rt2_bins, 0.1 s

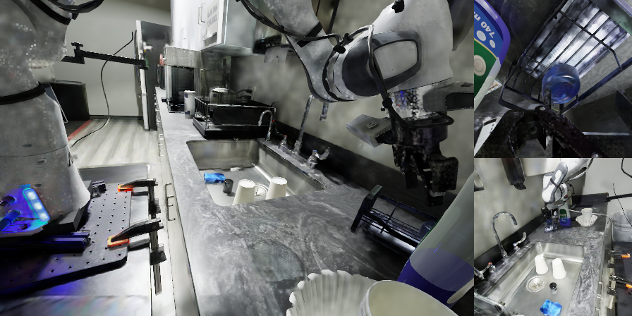R 700 -343 125, 30 -28 -91, 62 78 -4, 67. Camera 205 -476 299, 42 82 -39, 90 -41 11

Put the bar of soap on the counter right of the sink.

0 129 127 128 127 128 128 59
